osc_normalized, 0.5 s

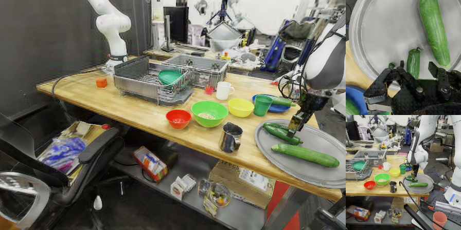R 413 -117 56, 0 0 -100, -18 98 0, 59. Camera 186 519 444, 74 -39 -55, -45 -89 2

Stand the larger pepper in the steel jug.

[-0.001, 0.002, -0.110, -0.003, 0.003, 0.000, -0.40]
